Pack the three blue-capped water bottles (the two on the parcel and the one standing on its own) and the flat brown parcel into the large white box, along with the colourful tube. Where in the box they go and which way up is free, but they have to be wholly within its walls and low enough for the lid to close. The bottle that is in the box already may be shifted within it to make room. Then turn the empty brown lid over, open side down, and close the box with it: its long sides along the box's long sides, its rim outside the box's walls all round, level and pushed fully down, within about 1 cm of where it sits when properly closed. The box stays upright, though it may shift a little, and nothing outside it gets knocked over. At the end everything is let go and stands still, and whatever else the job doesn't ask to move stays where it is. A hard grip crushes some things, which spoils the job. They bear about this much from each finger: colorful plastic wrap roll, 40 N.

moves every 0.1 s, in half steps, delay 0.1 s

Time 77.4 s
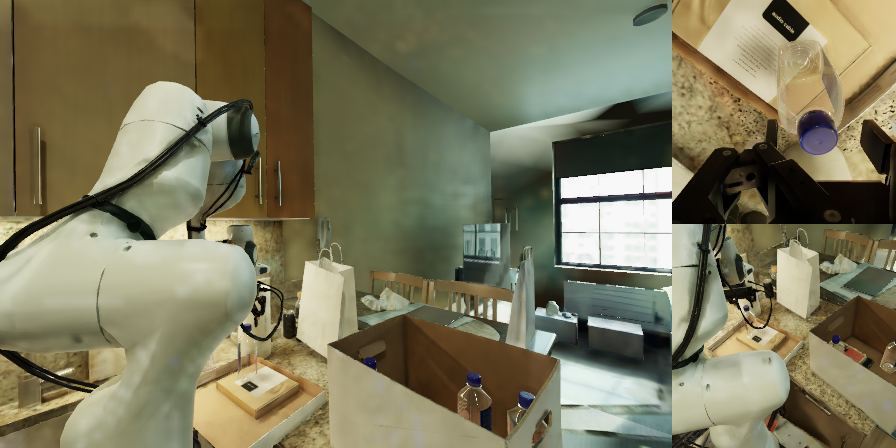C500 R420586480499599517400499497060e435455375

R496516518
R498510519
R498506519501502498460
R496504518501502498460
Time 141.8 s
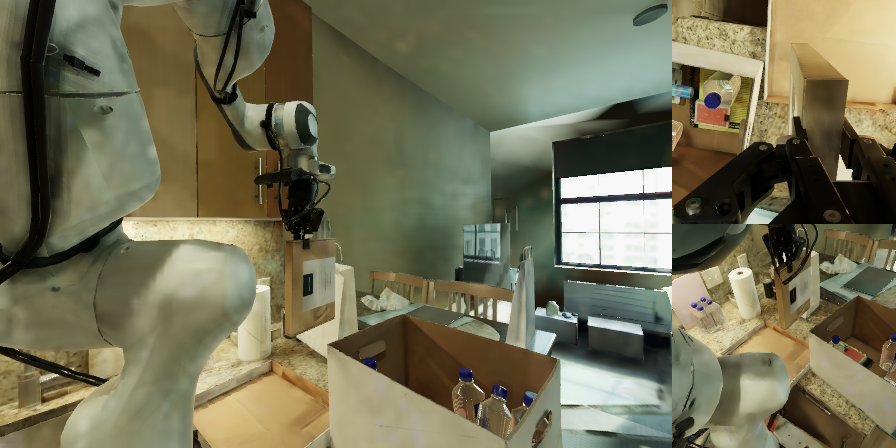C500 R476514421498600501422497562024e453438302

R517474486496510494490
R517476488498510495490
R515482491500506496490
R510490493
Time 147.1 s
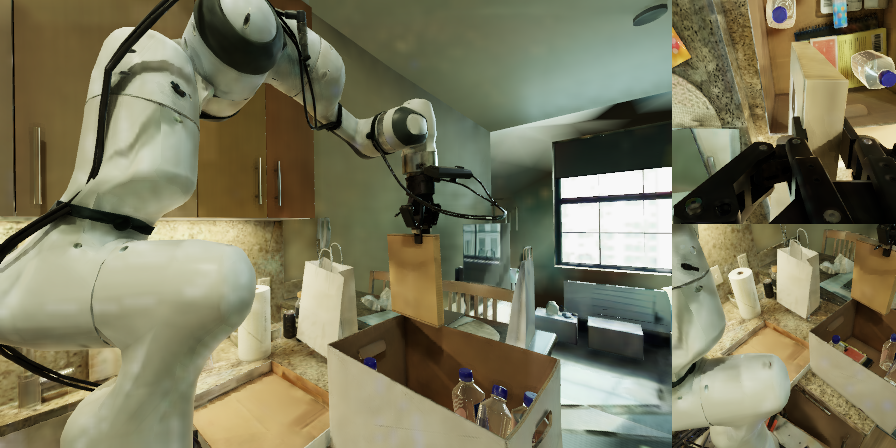C500 R557513426504600504418506443024e458441349

R535574525497482501490
R523574526498490499490
R516580527501492498490
R511588525503494499490
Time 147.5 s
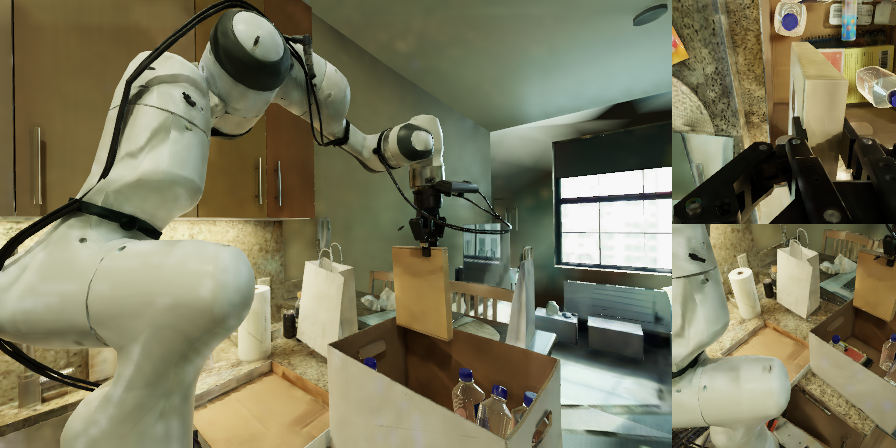C500 R560524427504600501421504438024e460444356

R508596521504494500490
R508576517504496502490
R509578515504496502490
R510580516506496501490
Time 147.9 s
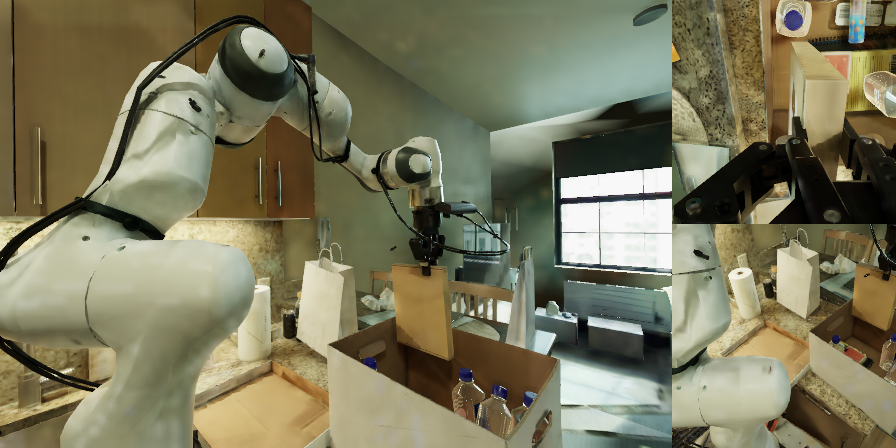C500 R560536428504600500422504438024e460447360

R510592516506496501490
R509576513506496501490
R509580513
R509584513
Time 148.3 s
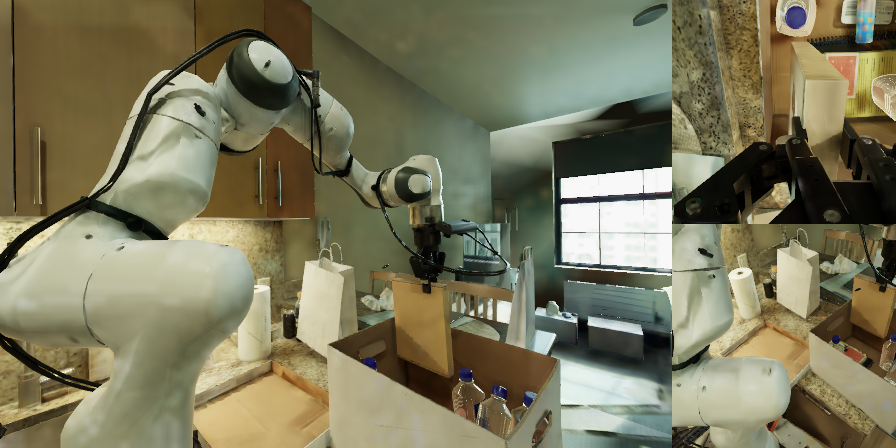C500 R560546429504600501422504437024e461449364

R509594513
R511576510
R512580508
R513584510
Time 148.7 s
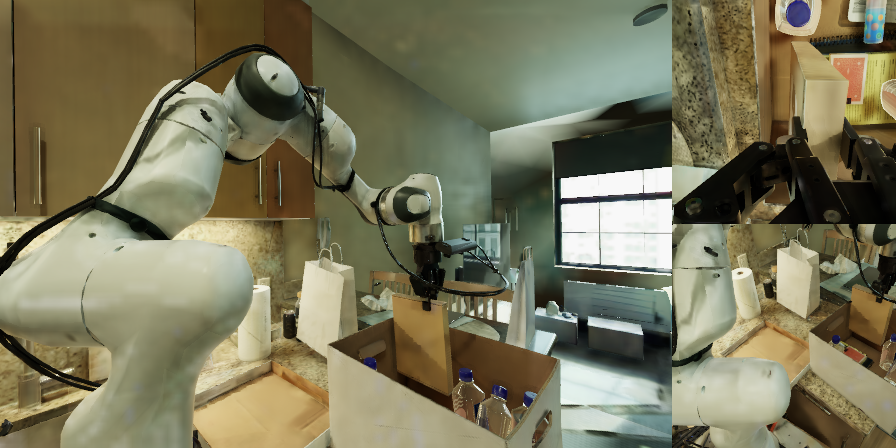C500 R560559429504600501422504437024e462452368

R513590510
R512572508
R512566508
R512558508
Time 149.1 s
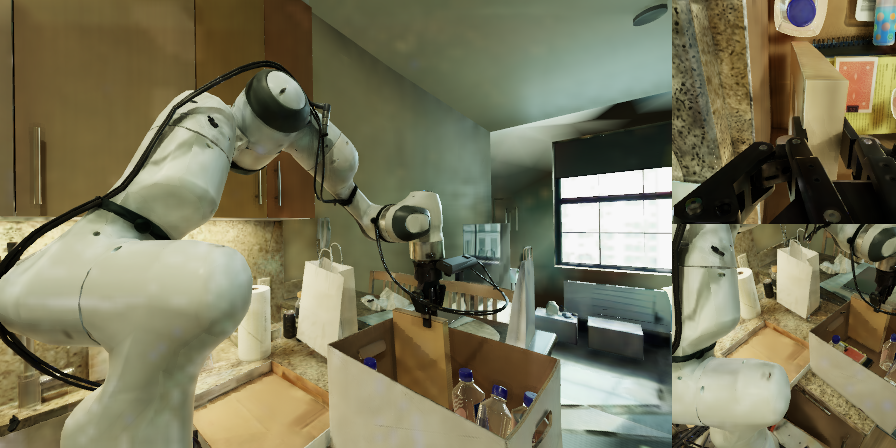C500 R561570430504600501422504437024e464456372

R509550509
R510548507
R508542506
R509538504
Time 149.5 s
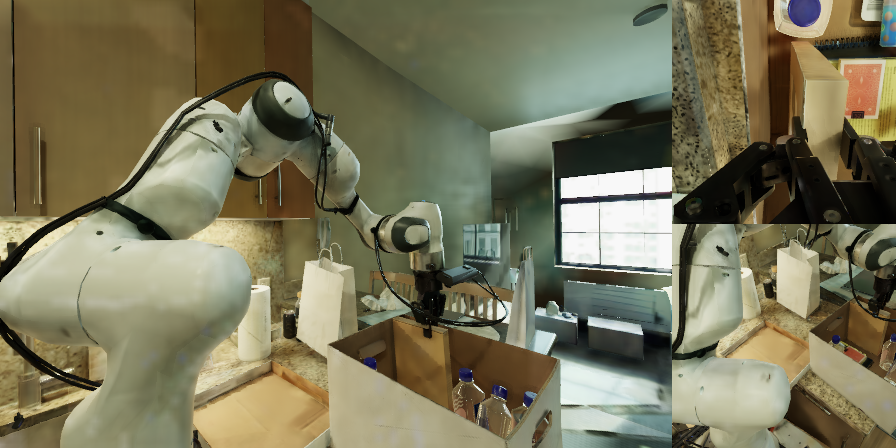C500 R561576430505600501422504437024e465458374

R509530504
R509528504
R509528504
R508528506
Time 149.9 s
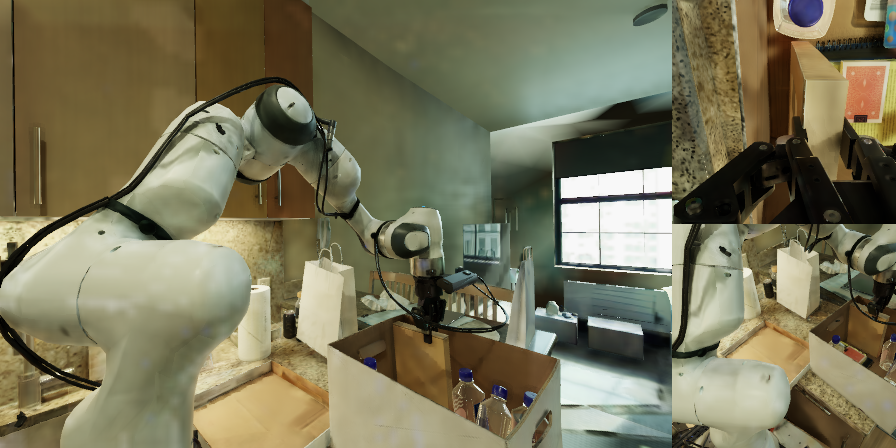C500 R561579430505600501422504437024e466459376

R508530506
R509526504
R509520504
R509516504
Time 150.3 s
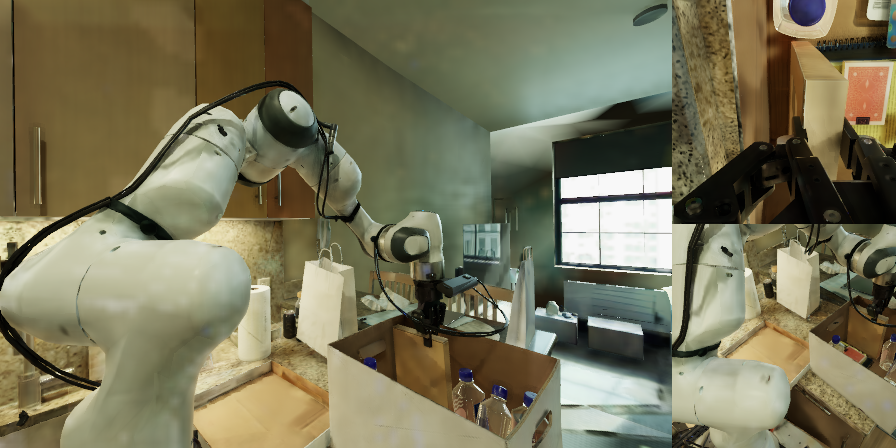C500 R561581430505600501422504437024e467460376

R509512504
R508510506
R507510503504500502516
R505506503502500501517
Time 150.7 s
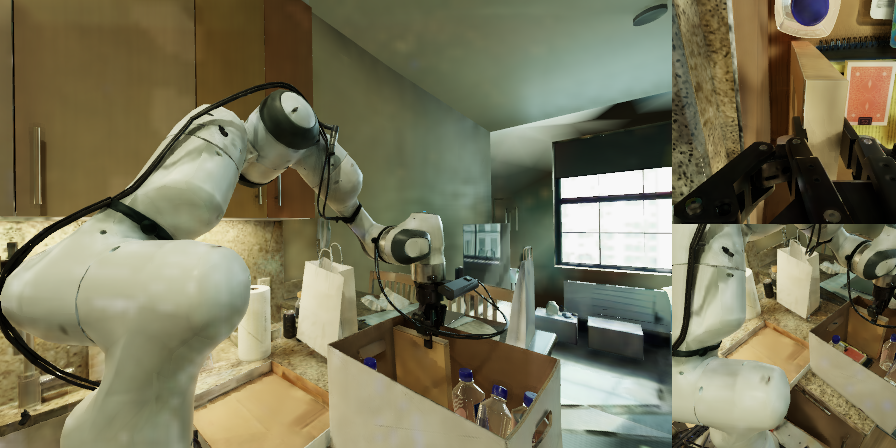C500 R561582430504600503423505437024e467461376

R505504504500500500517
R502502505500500500510
R502502505
hold
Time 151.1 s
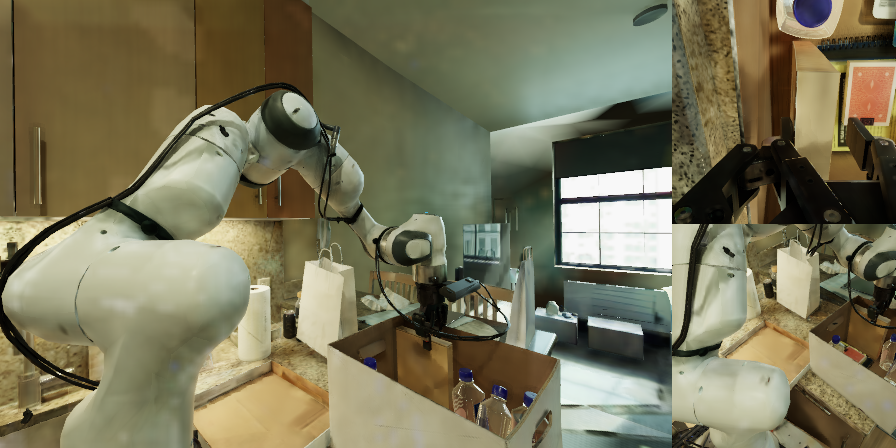C500 R562582431504600504423505437040e468461376

hold
hold
hold
hold
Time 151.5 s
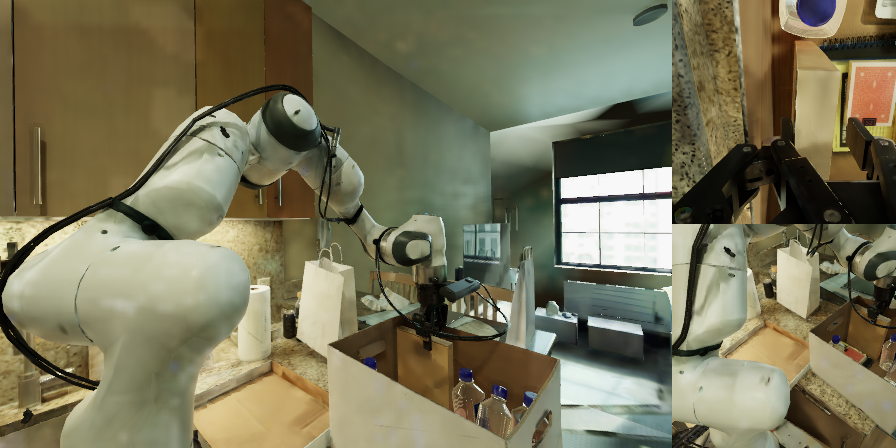C500 R562583431504600503423505437040e468461377

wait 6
R496480498
R496460498
R494424495
R489392490
R484374488
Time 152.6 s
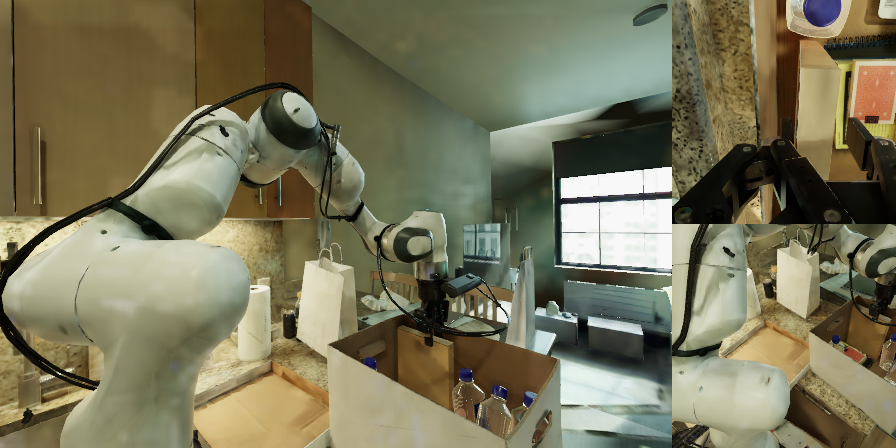C500 R564577432505600504423506436040e467459375

R479368488
R477392487
R478418485
R481454484
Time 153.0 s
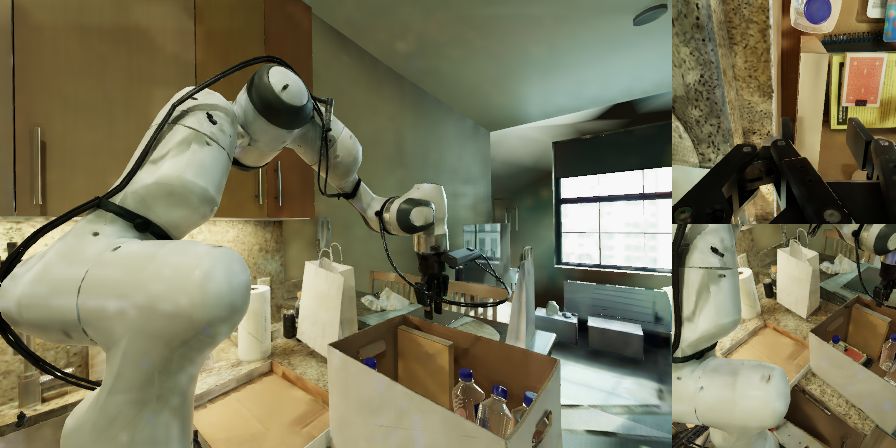C500 R563560432504600506423507436040e465453369

R483478485493502501500
R484492486493502501500
R486496487494502499500
R488496488494502499500
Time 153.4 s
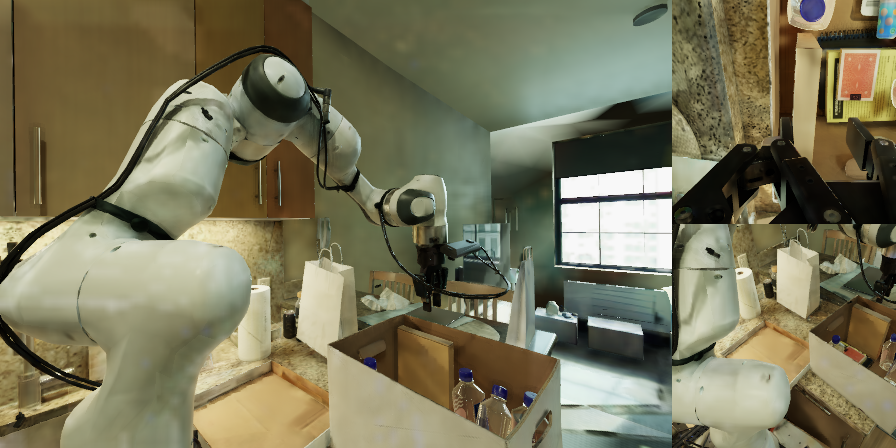C500 R562557432504600506423506436040e464452367

R488496488494502499500
R487496490
R491496491
R493498492
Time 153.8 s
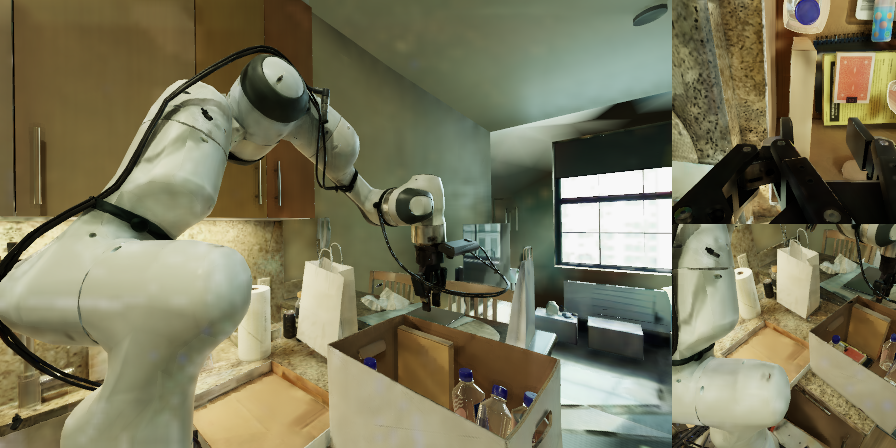C500 R561557431504600503423505437040e464452367

R494498493
R495500496
hold
hold
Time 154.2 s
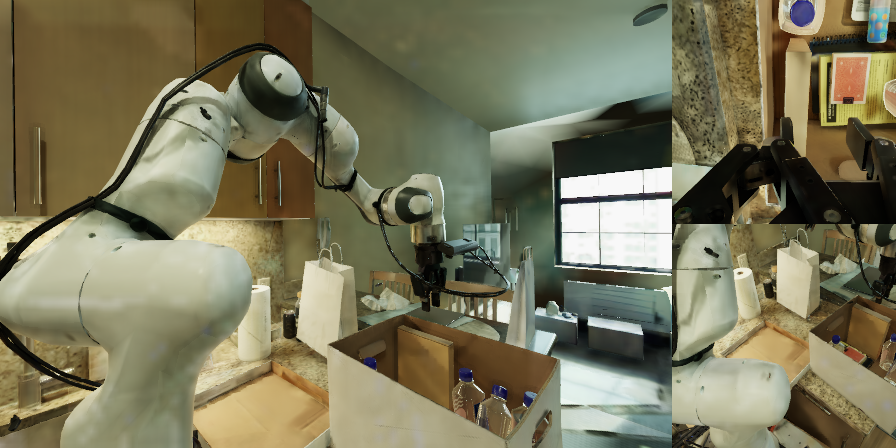C500 R561557430504600503423505437040e463451366

hold
R498500504e501500498
R492502503502504501500e500496496
R480504500503510503500e499492488
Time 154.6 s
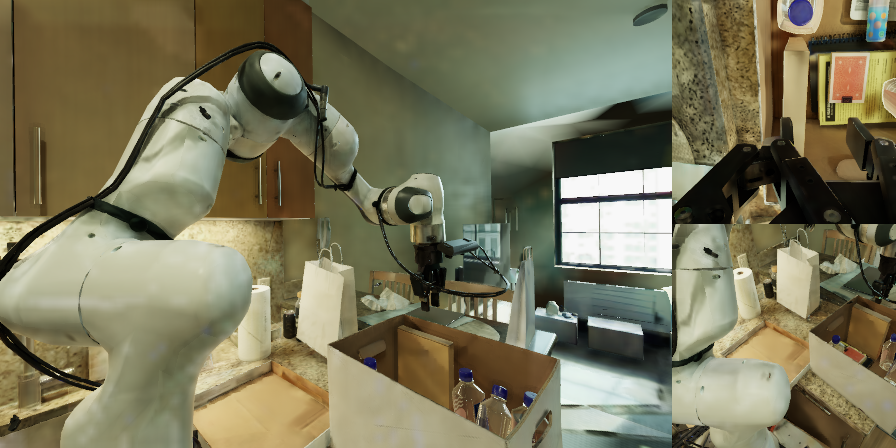C500 R560557430504600503422504437040e463451366

R465506499503516508500e498488481
R450506499504522511500e497482472
R435506497503528512500e495476463
R423504495503532517500e495472454
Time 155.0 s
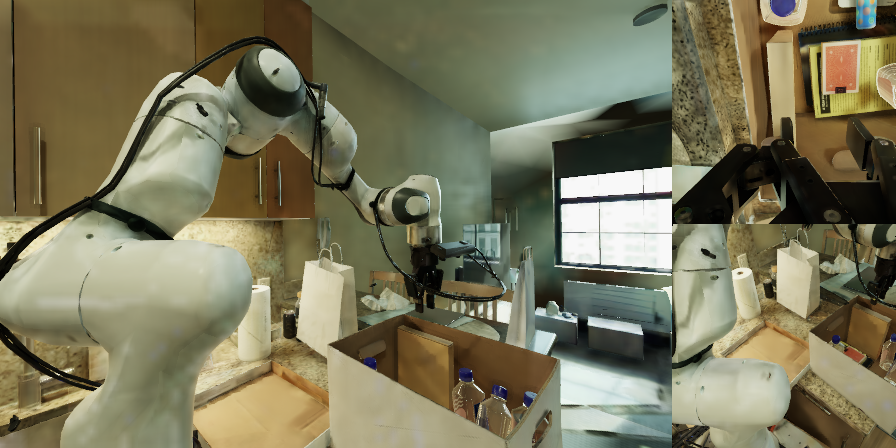C500 R554558429500600503416501445040e462449363

R411500492502538519500e493468444
R401496490502542519500e492466437
R392492485500544520500e489462429
R383488481500546520500e486462421
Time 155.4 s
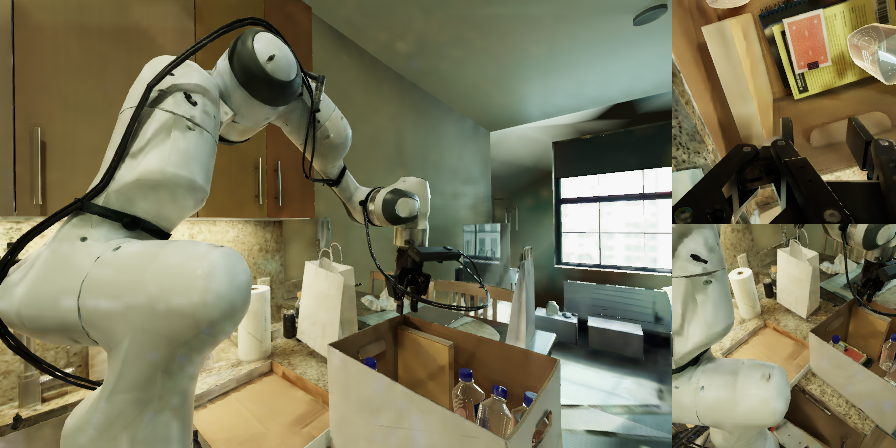C500 R540559429492600504408494462040e461445356

R378486477498548519500e481462416
R374482473496550518500e477464412
R372480467492552516500e474466409
R373478461491552514500e469470404
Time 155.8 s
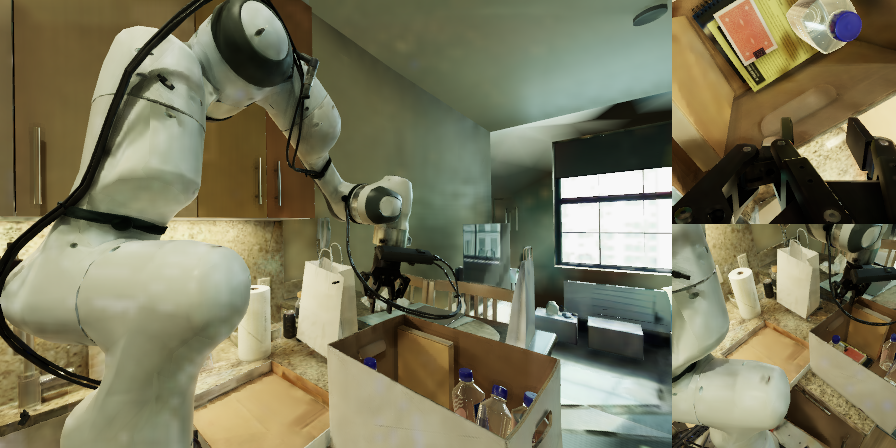C500 R521558428484599504402485486040e458440346

R375476456489552510500e466472403
R378476448488552508500e461476403
R385478444487550505500e459480402
R392482439486550502500e456486405
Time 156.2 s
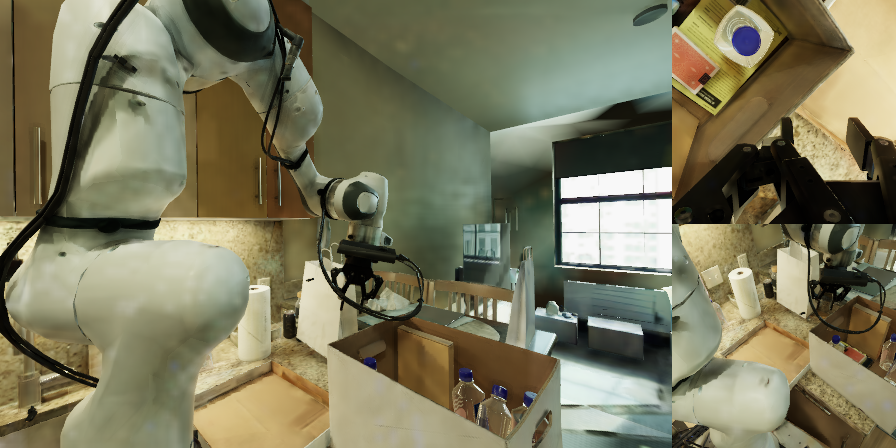C500 R502555423480598502403480511040e453437333

R402484435485550500500e452490408
R413488431485550495500e452494409
R422492431485548493500e450498413
R433494430486546491500e450502417
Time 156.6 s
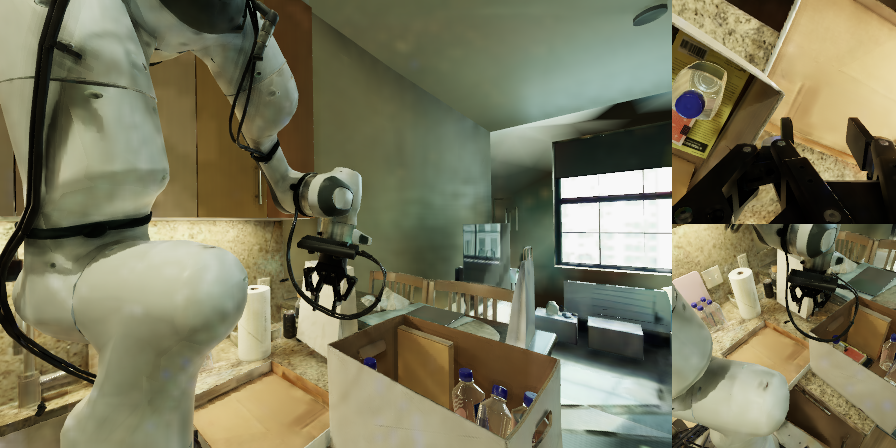C500 R486554414482598498408483535040e447435321

R443498432487544490500e449506424
R453500434488542488500e450508431
R464502439489540486500e452510436
R473502444491536487500e455510444
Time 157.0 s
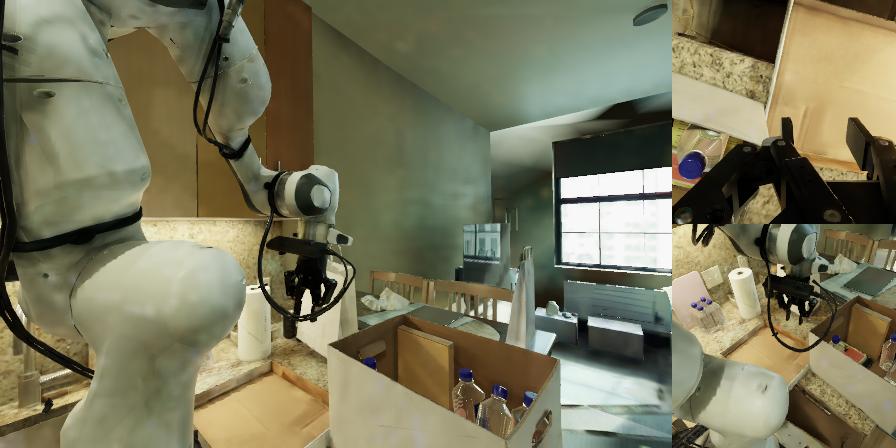C500 R477555406487599495416491553040e441436311

R481502450492532488500e460510453
R489500457494528489500e465510462
R495498467495522491500e471508471
R499496478496516494500e478506481
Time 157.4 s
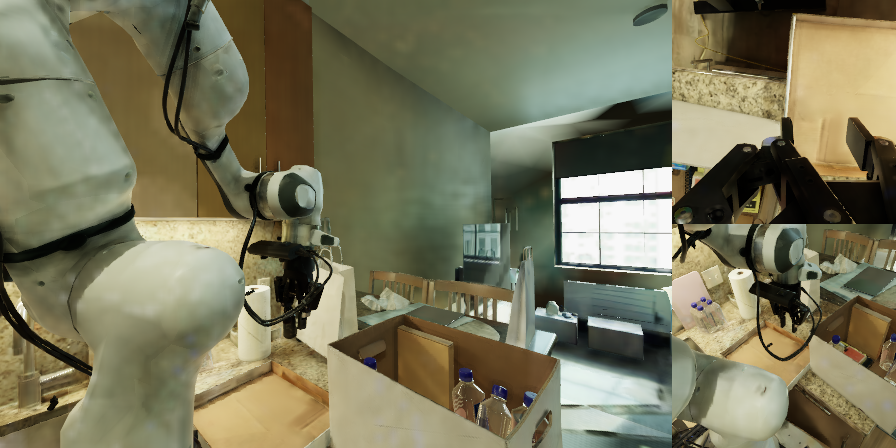C500 R473556399492599493423498564040e436437305

R503496488497510497500e486504491
R507494494498508499500
R510494498
R509494500
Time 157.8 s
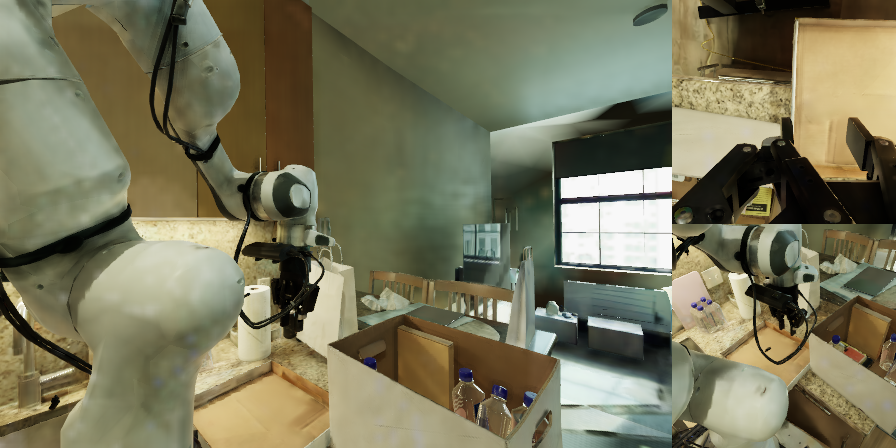C500 R472556398493599493425499566040e435438303

R509494500
R506494501
R504494502
R502494505
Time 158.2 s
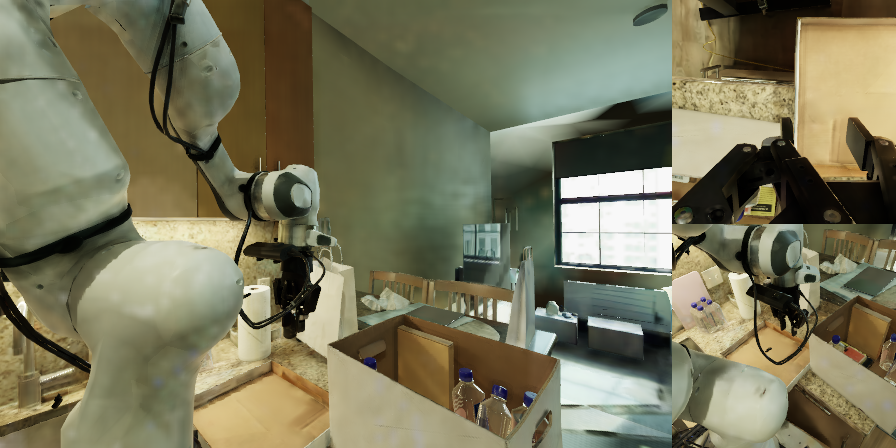C500 R474556397493599492426500568040e434438303

R499494506
R499494506
R497498505
R498500504
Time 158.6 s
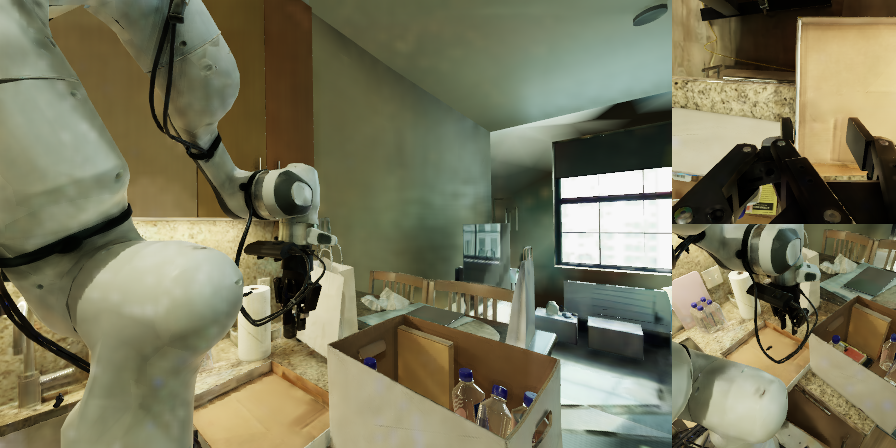C500 R474555397493599492426500568040e434438303

R497502503
R497502501
R497502501
R499502502
hold
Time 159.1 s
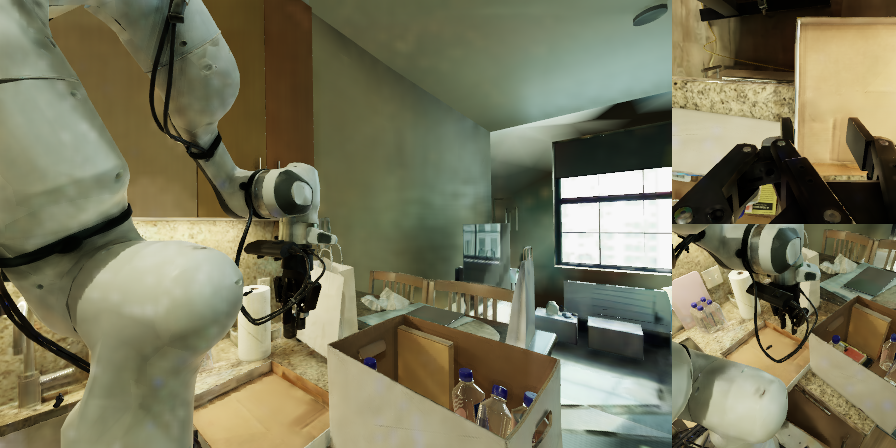C500 R474555397493599492427500568040e434438303

hold
R499526502501498498492
R498548499502498496492
R498576499504498495494
R499598497506500496500
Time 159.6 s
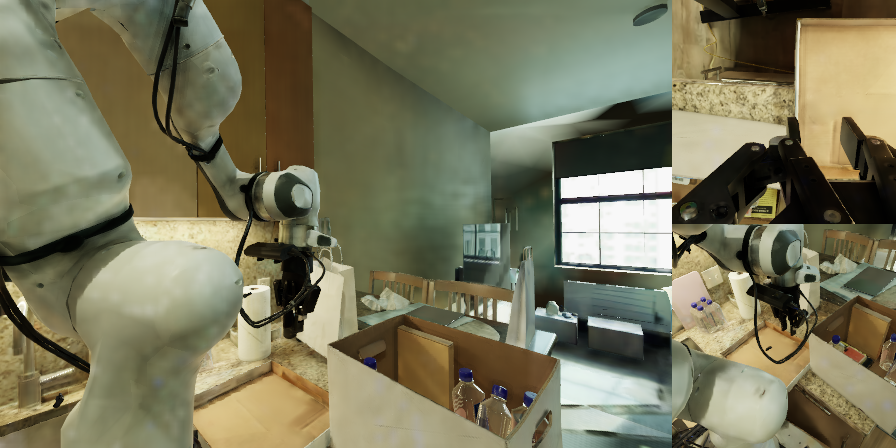C500 R473559398493599492426500568032e435437306

R498606495507500494500
R496608494507500494500
R495608496507500494500
R494608495507500494500
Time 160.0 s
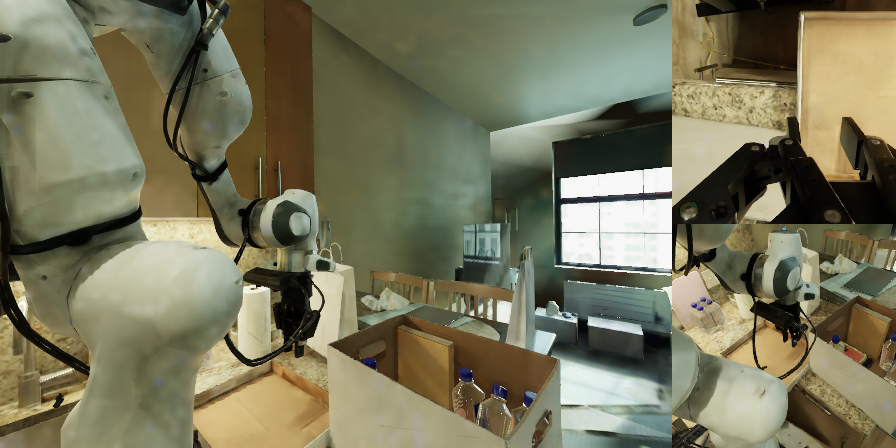C500 R473573397495600494426500568032e439435315

R494608495507500494500
R494608495507500494500
R494608495507500494500
R494580495506500496500
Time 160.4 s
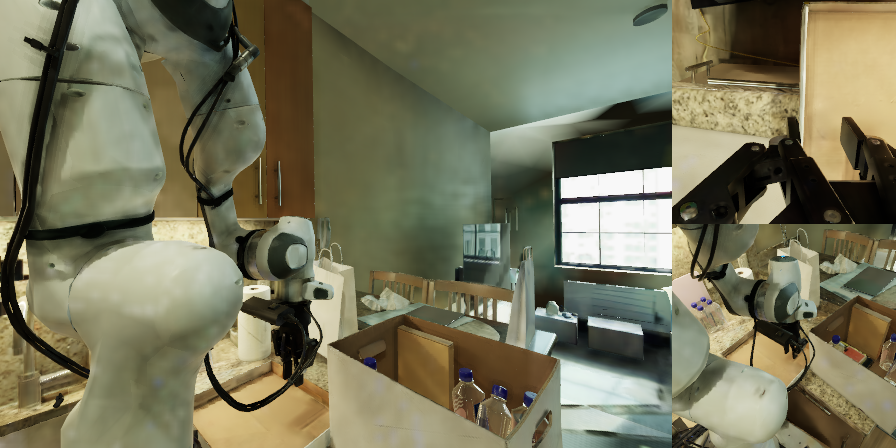C500 R473588396497600496427500568032e444435328

R494572495506500496500
R495562497506500496500
R495558497507500494500
R495552496506498496500
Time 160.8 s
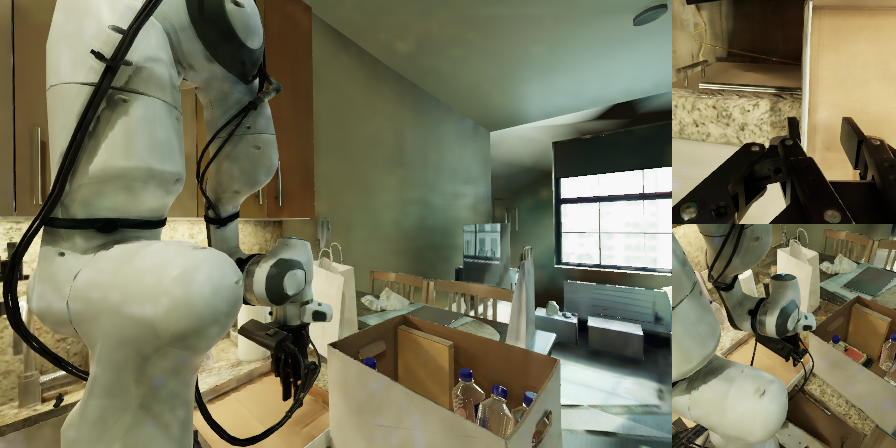C500 R473598396497600497427500568032e450437341

R495546496504498495500
R495534496504498495500
R496526498504498495500
R500520500506498496500
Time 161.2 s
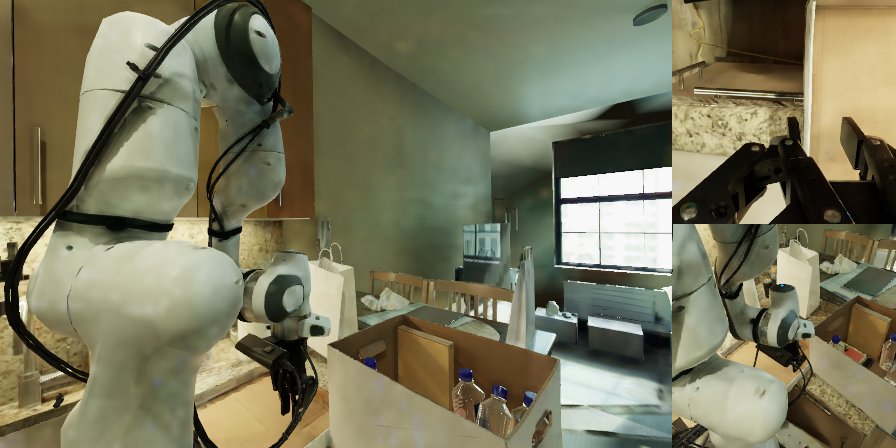C500 R472604395498600497427501569032e453440348

R499518502506498496500
R499518502506496496500
R499520502506496496500
R498516504503496497500
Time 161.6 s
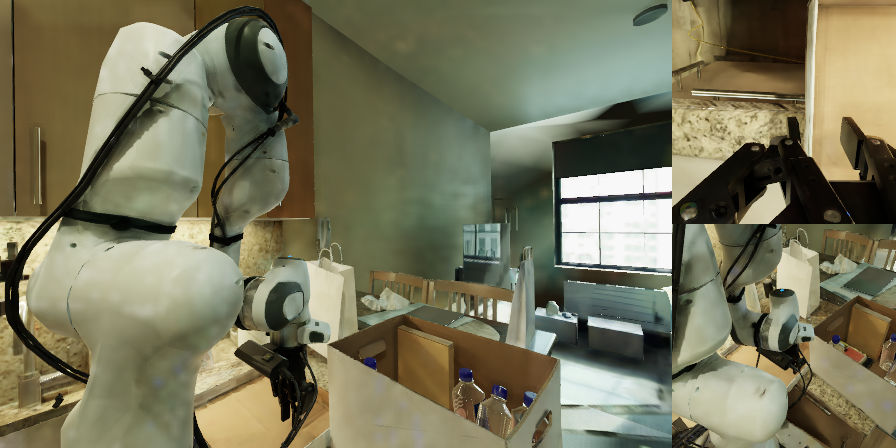C500 R472607395499600498427500569032e455441352

R498510504
R497504505
R499500506506498496500
R500498504506498496500
